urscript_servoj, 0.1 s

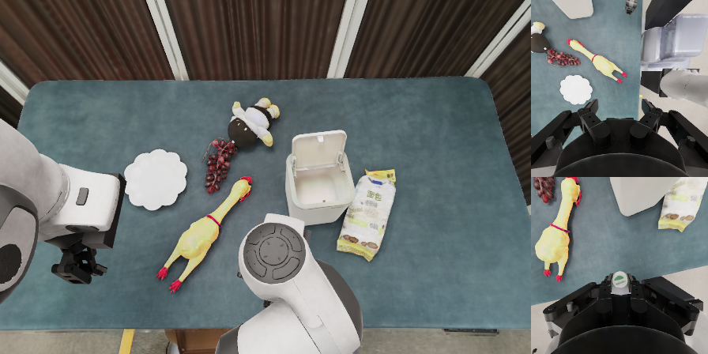R joints 27 -17 13 -163 5 146 2, 280 -30 143, 1 -2 -100, -20 -98 1, 28. L joints -1 -40 1 -154 -1 112 44, 320 245 300, -5 -2 -100, -100 -1 5, 85. Camera 205 -21 843, 40 2 -92, 3 -100 -1
servoj([0.4661, -0.2972, 0.2337, -2.8474, 0.0912, 2.5537, 0.0304]) # right
rq_move(171) # right
servoj([-0.0175, -0.6968, 0.0148, -2.6933, -0.0141, 1.9478, 0.7745]) # left
rq_move(0) # left

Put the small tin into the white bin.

servoj([0.4043, -0.3651, 0.1457, -2.7721, 0.0747, 2.4097, -0.1099]) # right
rq_move(254) # right
